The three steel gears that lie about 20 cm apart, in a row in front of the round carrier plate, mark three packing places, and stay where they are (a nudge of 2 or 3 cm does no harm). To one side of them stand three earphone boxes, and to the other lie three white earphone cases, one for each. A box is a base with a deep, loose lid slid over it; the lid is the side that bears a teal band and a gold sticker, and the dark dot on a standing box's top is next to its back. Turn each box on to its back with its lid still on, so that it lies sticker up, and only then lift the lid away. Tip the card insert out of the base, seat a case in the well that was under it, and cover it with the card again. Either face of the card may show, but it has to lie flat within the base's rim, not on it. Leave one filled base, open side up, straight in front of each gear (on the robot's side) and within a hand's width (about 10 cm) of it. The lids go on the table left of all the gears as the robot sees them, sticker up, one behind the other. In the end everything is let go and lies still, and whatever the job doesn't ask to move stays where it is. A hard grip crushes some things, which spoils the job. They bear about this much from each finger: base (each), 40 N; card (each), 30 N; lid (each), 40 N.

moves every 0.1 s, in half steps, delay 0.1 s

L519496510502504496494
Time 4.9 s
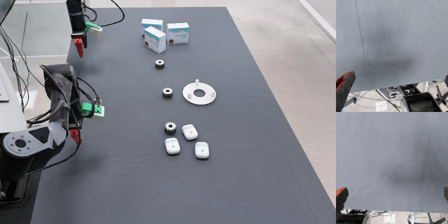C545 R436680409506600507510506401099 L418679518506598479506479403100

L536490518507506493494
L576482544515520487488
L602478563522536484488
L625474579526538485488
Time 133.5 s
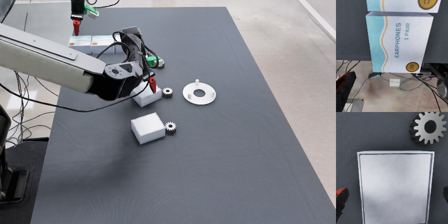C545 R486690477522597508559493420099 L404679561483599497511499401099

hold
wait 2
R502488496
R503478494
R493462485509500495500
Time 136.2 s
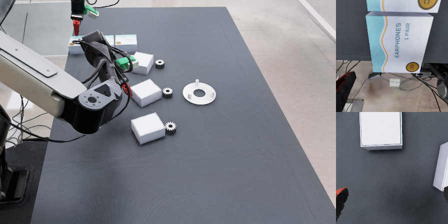C545 R467671453528592529557509418099 L404679561483599497511499401099

hold
hold
hold
hold
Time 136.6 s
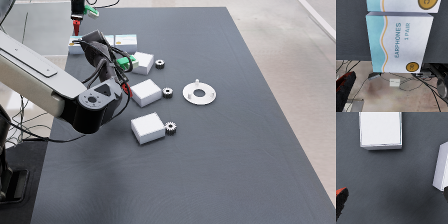C545 R467671453528592529557508418099 L404679561483599497511499401099

hold
hold
hold
hold
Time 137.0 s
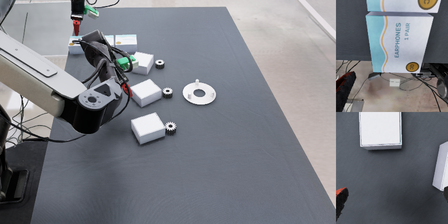C545 R467671453528592529557508418099 L404679561483599497511499401099

hold
hold
hold
hold
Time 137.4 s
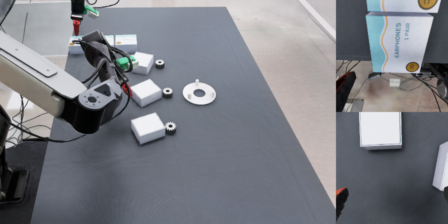C545 R467671453528592529557508418099 L404679561483599497511499401099

done
